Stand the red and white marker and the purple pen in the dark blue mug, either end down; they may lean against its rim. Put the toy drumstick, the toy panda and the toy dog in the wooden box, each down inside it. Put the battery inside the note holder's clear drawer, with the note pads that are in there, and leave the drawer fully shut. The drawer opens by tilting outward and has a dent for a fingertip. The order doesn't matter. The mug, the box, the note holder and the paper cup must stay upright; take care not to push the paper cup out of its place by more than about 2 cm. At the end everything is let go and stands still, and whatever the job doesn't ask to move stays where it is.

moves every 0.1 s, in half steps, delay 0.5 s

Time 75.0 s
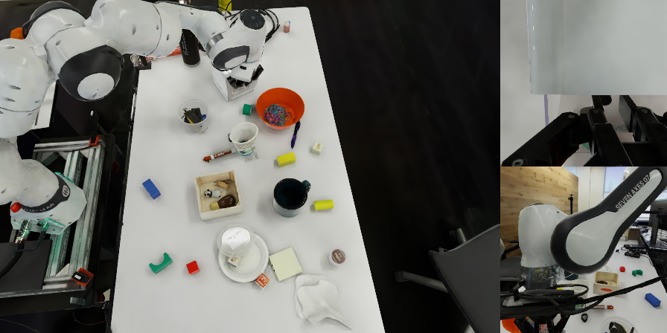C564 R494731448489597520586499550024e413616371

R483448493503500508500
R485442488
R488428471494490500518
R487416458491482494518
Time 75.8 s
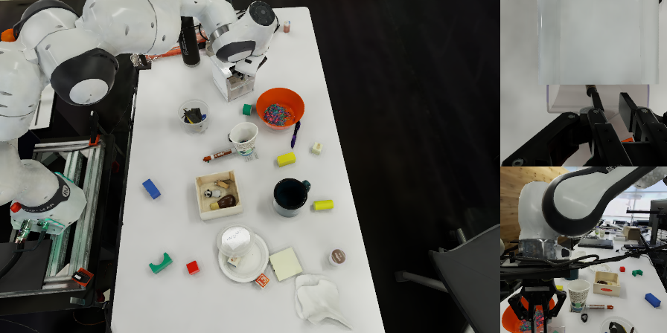C564 R495716449485594529586498551027e412611365

R435504382486454481500
R434510385487454480500
R430512388485454477500
R430514390485452477500
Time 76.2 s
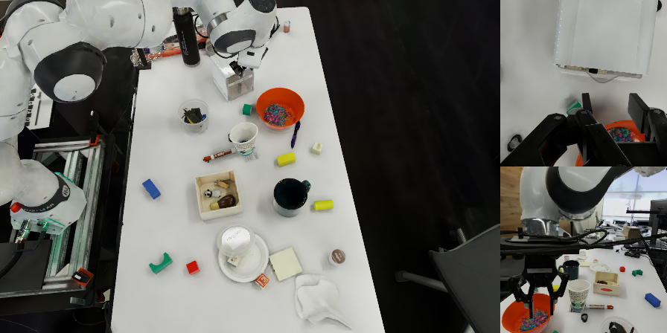C564 R494708442486596526576494564042e408605362

R429516392488452476500
R431518393488452476500
R433520392488454476500
R433520394487454478500
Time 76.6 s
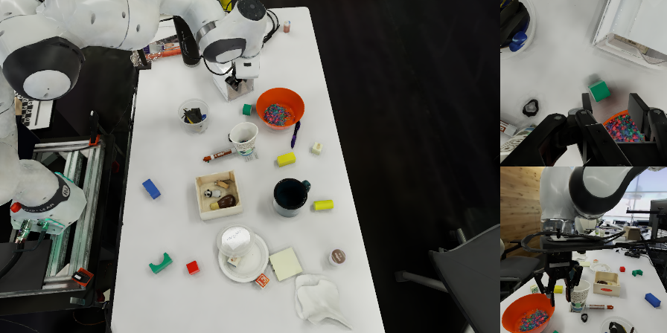C564 R489710428489598519559491581042e403598357

R434522396487452478500
R435522399489452478500
R436526401490452477500
R437528404490452477500
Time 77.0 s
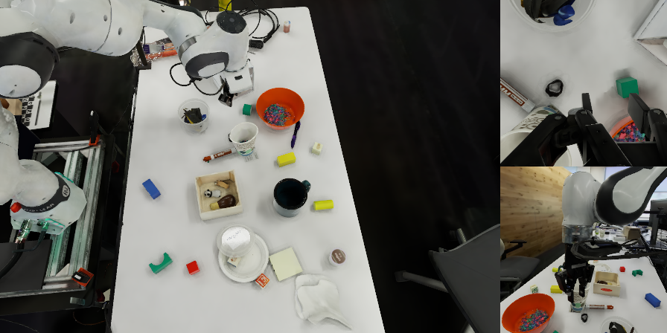C564 R482715415496599514537489592042e396592353

R438532407488452476500
R440532412489454478500
R451518433491466484500
R458516443493468484500
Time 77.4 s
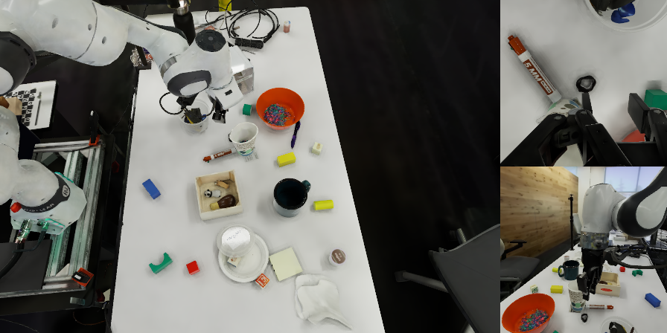C564 R476721403502599511513489599042e391587350

R468514451493470484500
R471516454493472486500
R474514457492476488500
R479514466494480489500
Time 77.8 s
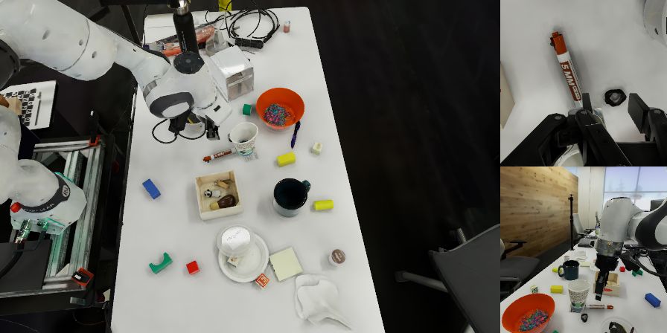C564 R470728392509599509491492599042e388585347

R484512474496482490500
R487512480497484492500
R489514485497486492500
R491516486497488492500
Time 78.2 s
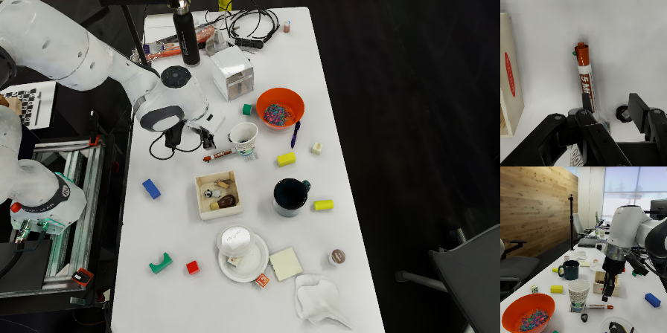C564 R466732386514599508477495597042e388585346

R490518487497488492500
R488514491498490495500
R489508496499492497500
R490502498499494497500
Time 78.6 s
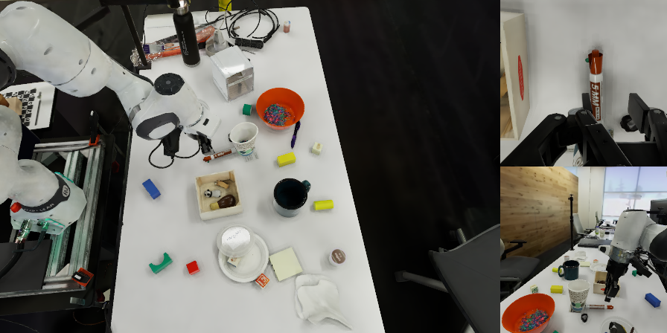C564 R465734384516598508470497595042e389586346

R492498499
R492496499
R493496497
R493496497
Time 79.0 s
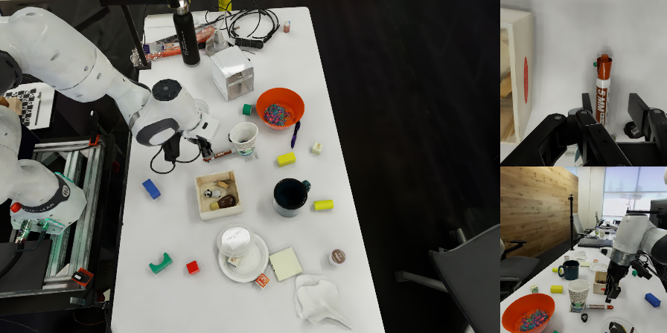C564 R465737382518598508467499594042e390586346

R493496497
R494496498
R496494499
R498494499
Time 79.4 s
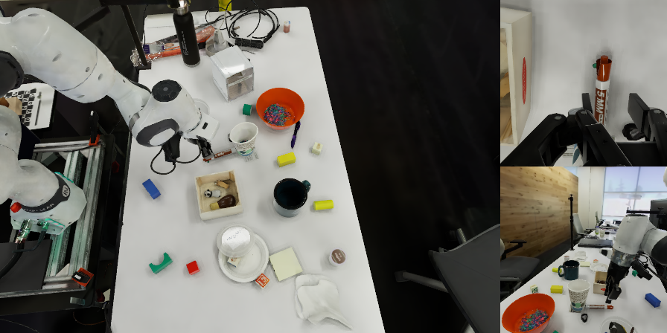C564 R465737382518598508465499594042e391587346

R500492500
R500494500
hold
hold
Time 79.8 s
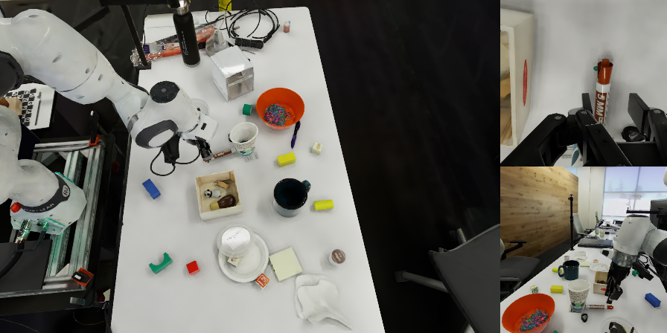C564 R464738382519598508464499593042e391587346

hold
hold
hold
R504522501
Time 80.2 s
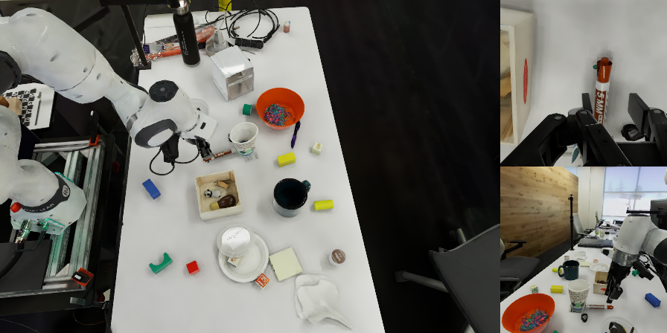C564 R464736382519598508464499593042e390586346

R507538503
R509544504
R513550510
R519550512
R523548513
R525542512
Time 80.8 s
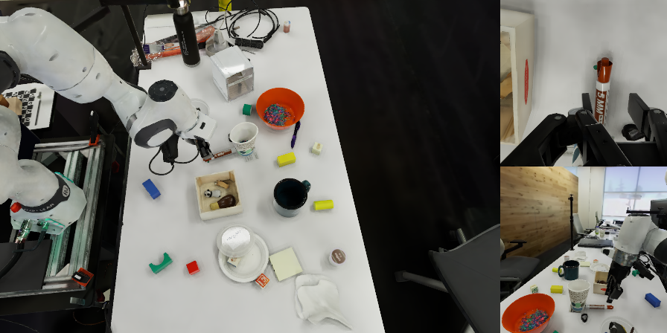C564 R464737381519598507465500594042e390587346

R523538511
R523536511
R522532511
R522532511
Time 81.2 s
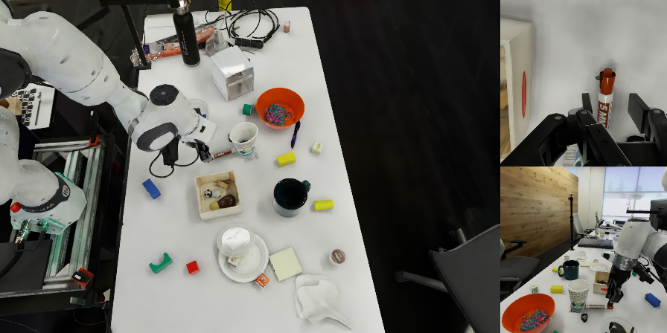C564 R463742381518598507465500594042e394589348

R520532510
R518528509
R518524509
R516520509
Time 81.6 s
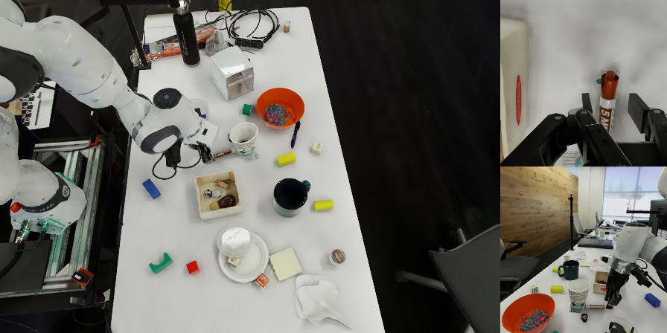C564 R464745382518598507465500594042e397591350

R516516509
R516516509
R516516509
R512514507
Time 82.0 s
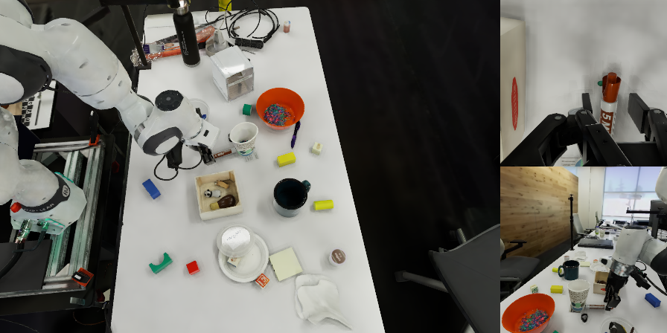C564 R465747382518598507465500594042e398592350

R509512506
R506508502
hold
hold
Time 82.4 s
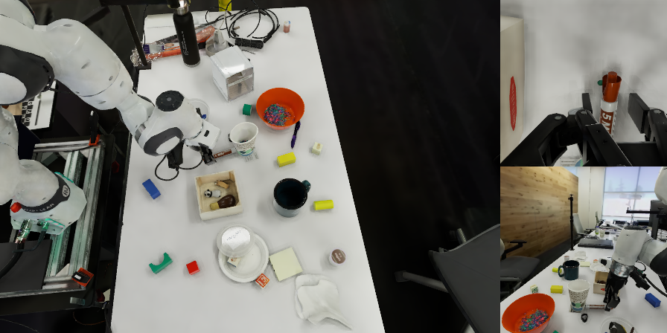C564 R466748382519598507465500594042e399593351

R498496499
R498494499
R498496499
R498496499
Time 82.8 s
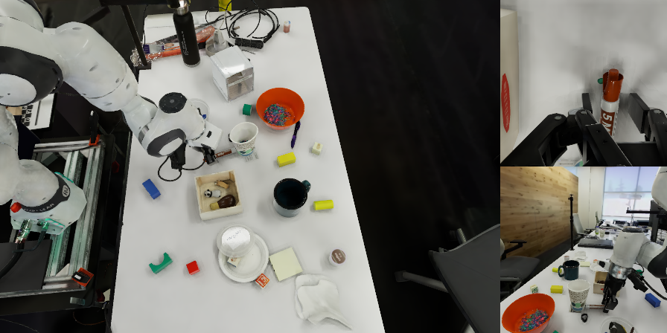C564 R467750383519598508465500593042e401594351

R498496499
R498496499
R498496499
R498496499
R498496499500502500460
R498496499500502500460
R496496499500500500461
R494498498500500500471
R494500498499500502482
R494500498499500502483
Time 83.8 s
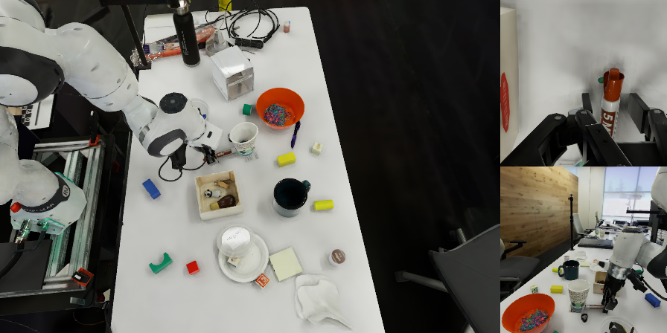C564 R467750383519598508465500594039e401595352

R494500498499500502483
R494500498499500502483
R494500498
hold
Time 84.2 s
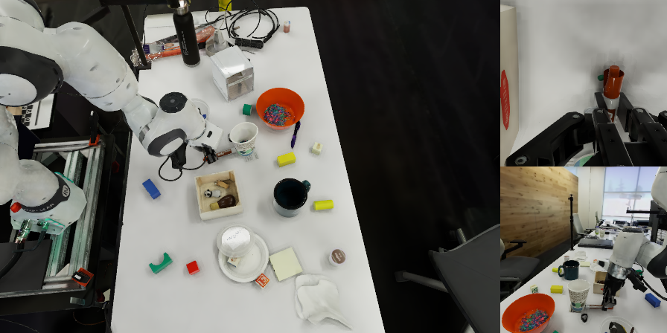C564 R468749383519598508465499594017e401594351

hold
hold
hold
hold
hold
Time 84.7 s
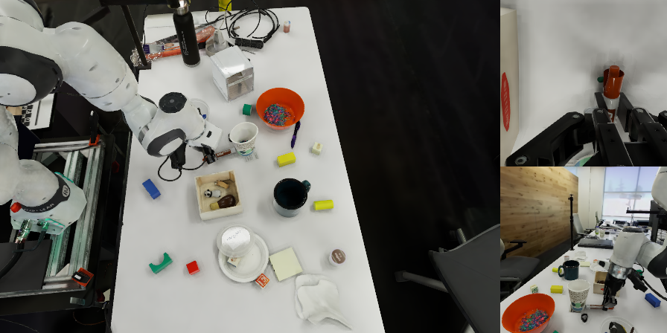C564 R467749383519598508465499594017e401594351

hold
R487478489
R473456476
R461434463
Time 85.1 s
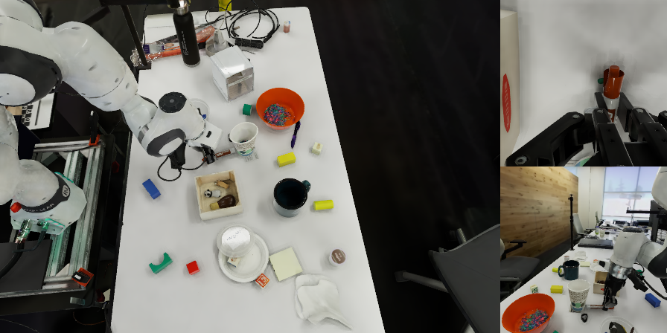C564 R467749383519598507465500594017e401594351

R455418452498498499490
R467416442488486504490
R481418434479476509490
R508420432473470513490
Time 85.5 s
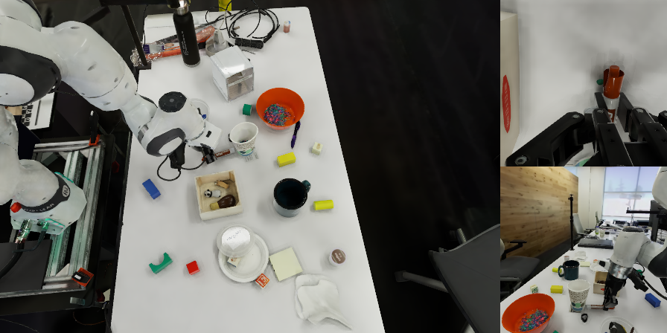C564 R466748383518598507465499594017e399593350

R528424434473468515490
R549430442474466518490
R563436450474466518490
R576444455474464518490
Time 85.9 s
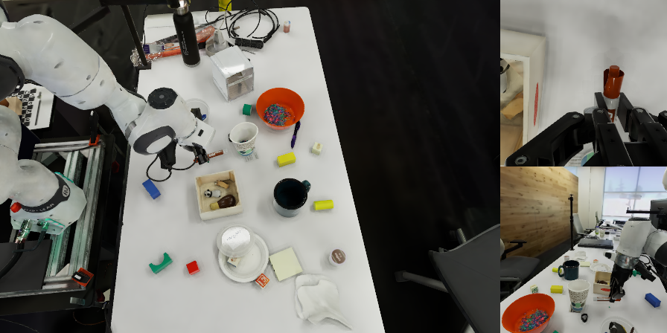C564 R460738375515599503461503592017e389586344

R582452457474464518490
R589458456474464518490
R593466455473464519490
R599474457473462519490
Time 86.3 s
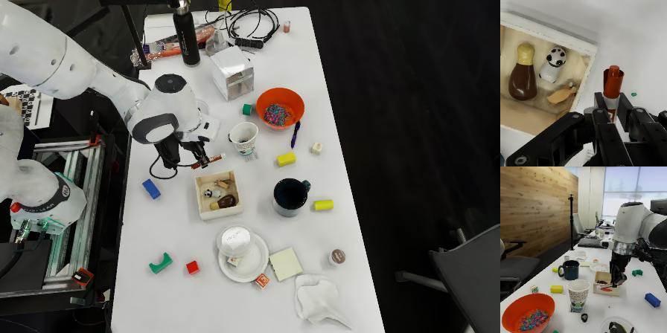C564 R463727364506599489447513584017e381582342

R605480458473462519490
R606484460473464519490
R608486461472464521490
R611486464472464521490
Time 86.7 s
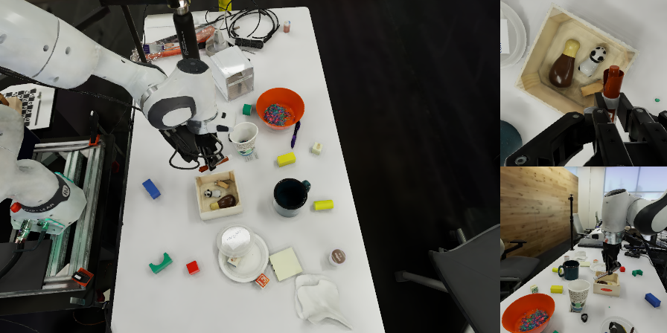C564 R471717356500597474432519571017e382582342

R612488467470462520490
R613490470470462520490
R612492472470462520490
R614494474470464520490
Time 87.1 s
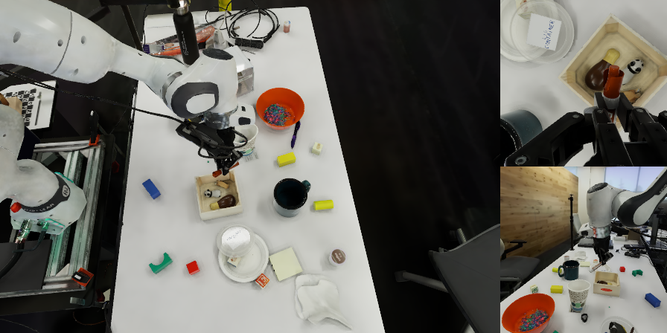C564 R481711349497592461421521558017e388585342

R616496473470464522490
R618500474470464522490
R619504476470464522490
R619508476470462522490
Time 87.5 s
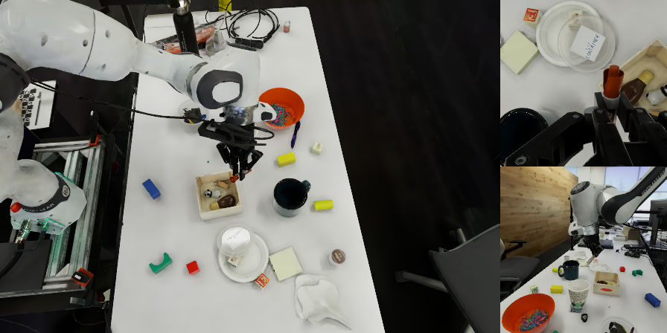C564 R494704341496584445410520538017e397591344

R620512479470462522490
R621520482470462522490
R623526484470464522490
R602546498473470519490
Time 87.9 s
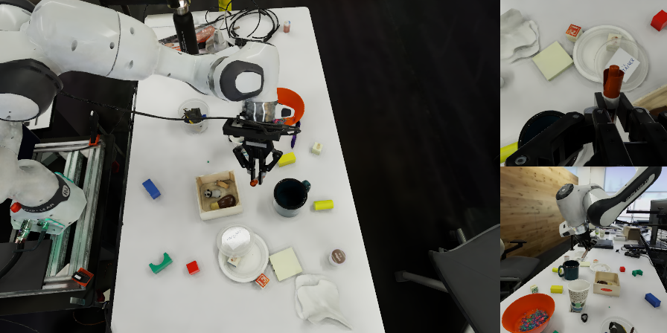C564 R507699335498574432403515519017e406598346

R583564507479476515490
R557580518486482509490
R540588524491488507490
R528590526494490504490
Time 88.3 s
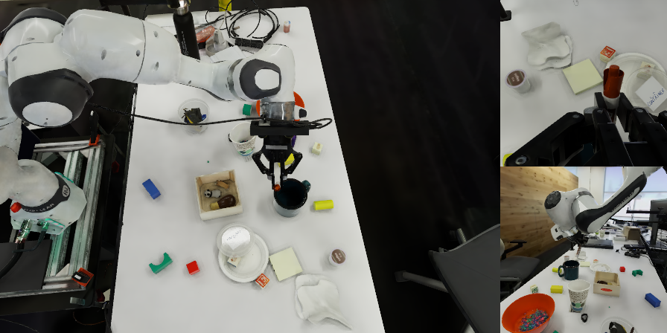C564 R521697330503563422400507501017e414607349

R524590527497492503490
R523570522497494501490
R523568522496494499490
R522564521497494497490
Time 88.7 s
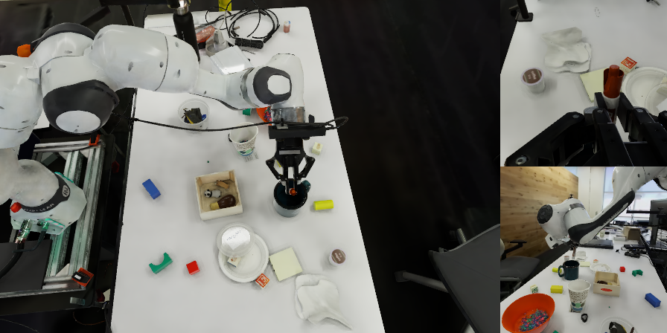C564 R528705329506557418400501493017e420616352

R522564521497494497490
R520558519499494497490
R523556518499494497490
R523552518500494496490
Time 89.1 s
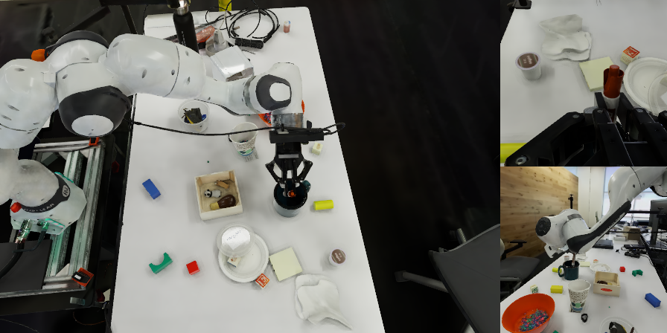C564 R528713331505557418400498492017e422621354

R523552518500494496490
R521552517500494496490
R521552517500492496490
R523554518500492496490
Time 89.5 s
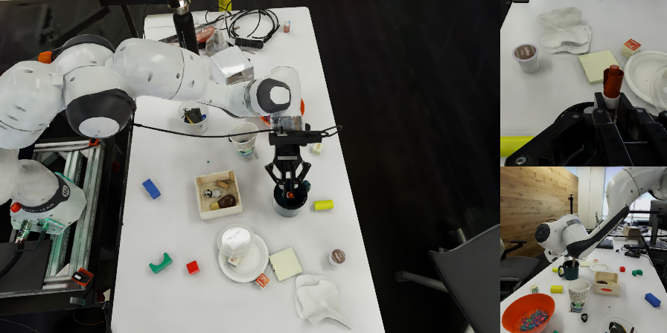C564 R527717332505556417400498493017e423623355

R523548518499492497490
R524542516499492497490
R524536516500492496490
R523534513500492496490
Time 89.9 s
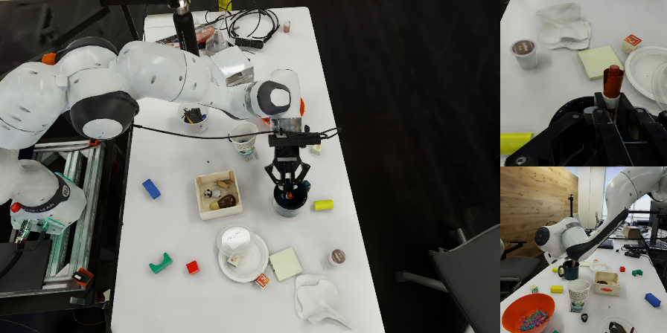C564 R527720333504556417400498493017e424625355

R523532513500492496490
R523534513500492496490
R519530512499494497490
R512522507
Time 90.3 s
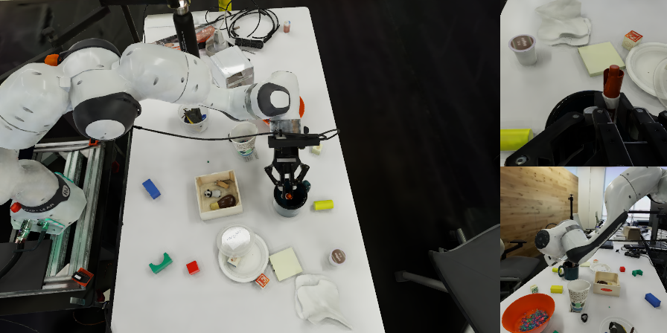C564 R527722333505556417400498493017e424626356

R509512504
R504502500
R503496499
R498494499
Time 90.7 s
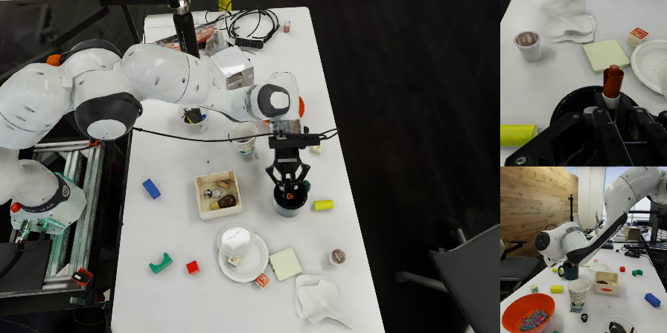C564 R529724335507556417400499490017e425628356

R498496499
R496498500
R494498500
R494500500
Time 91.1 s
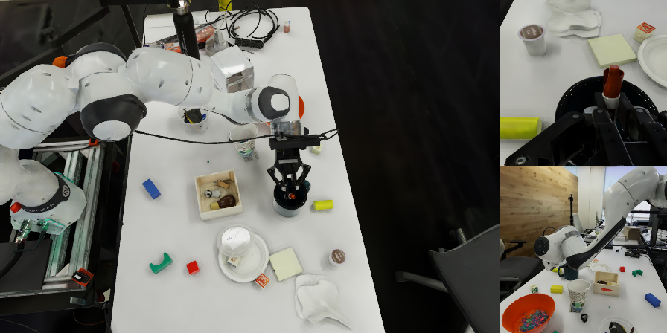C564 R530726335509555417401500490017e425630357

R494500500
R494498500
R494498500
R494500500501500503514
R494500500501500503514
R494500500501500503514
R494498500501500503506
R496498500
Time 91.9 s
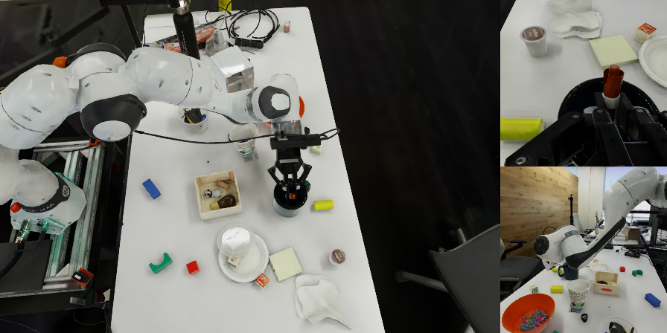C564 R530726335509555417401500490017e425630357

R496498499
R496498499
hold
hold
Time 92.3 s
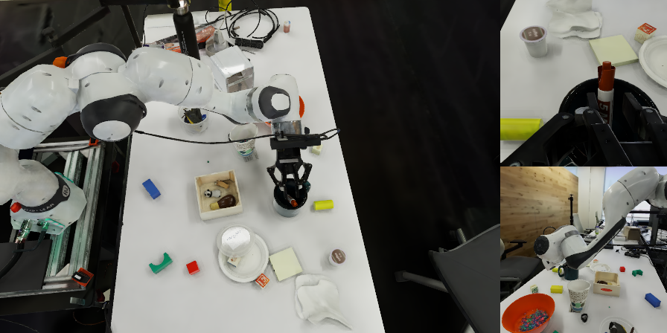C564 R530726335509555417401500490031e425630357

hold
hold
R497486525
R494470547
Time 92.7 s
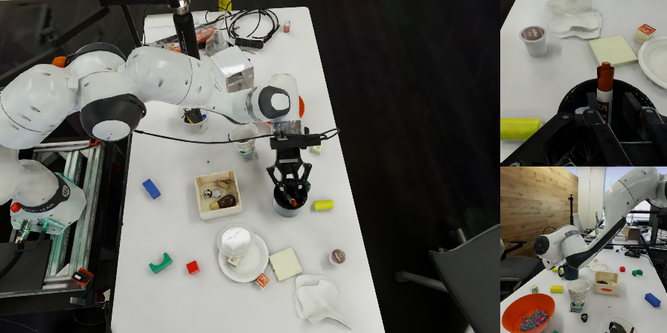C564 R530726335509555417401499489031e425630357

R494460564509504499500
R493452571516504498500
R499458573529508498500
R502466570538510498500
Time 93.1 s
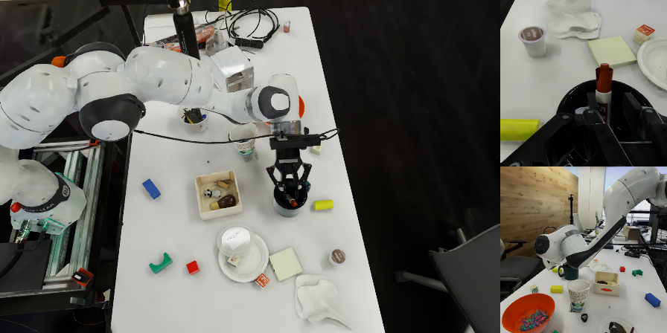C564 R530725335509556417401499489031e425629357

R509480570546512497500
R515494571551510497500
R522508569553510495500
R524516570555510496500
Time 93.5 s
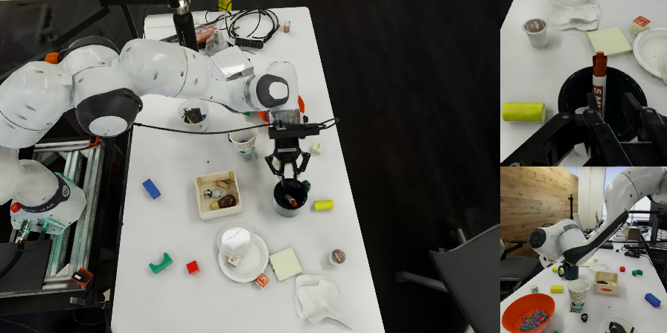C564 R529720345508562422400501490031e423626357

R525522572556510494500
R525524572556510494500
R525528572555512496500
R521530571555512496500
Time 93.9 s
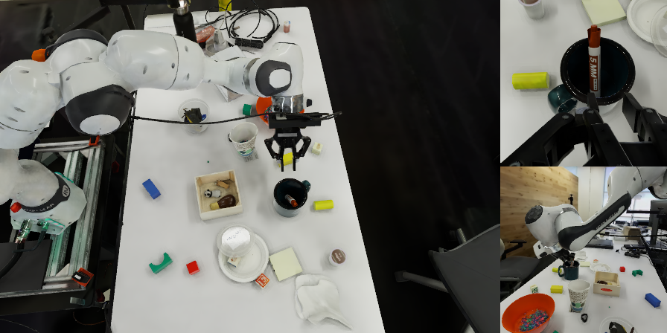C564 R528717357505579439400503496031e422621354

R522536569555510496500
R523542567553510495500
R522548565553510495500
R522552565555512496500
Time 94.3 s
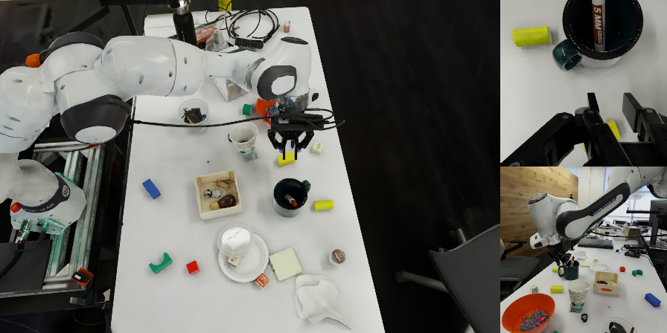C564 R530719368504593464400505503031e422619349

R522558563555512496500
R524558559555512496500
R521548540540508497500
R519548533536508497500
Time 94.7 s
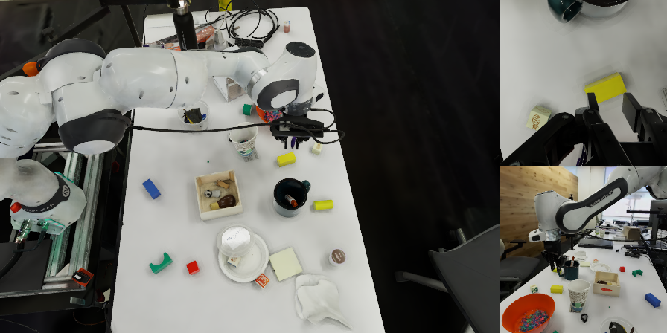C564 R532722379504600491401505510031e423620343

R518544531533508498500
R518544531533508498500
R517540522527506498500
R518540514522506498500
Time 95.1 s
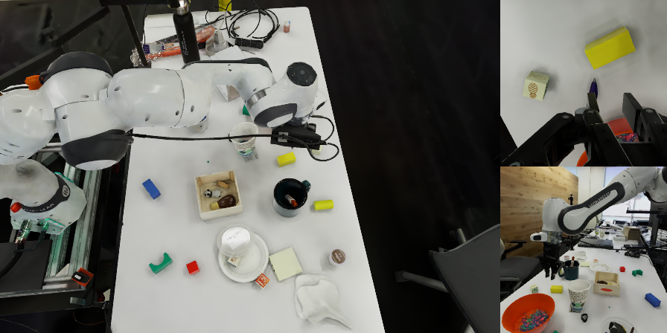C564 R534727388506598517401503516031e425622337

R516538509520506497500
R516536509520504499500
R515536506518504498500
R516536504518506498500
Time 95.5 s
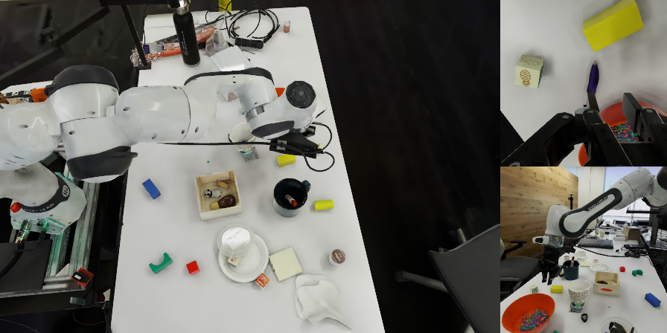C564 R535731393507595531402501519031e427626332

R516536504518506498500
R513532501513504499500
R512528496509504499500
R513524494505504498500
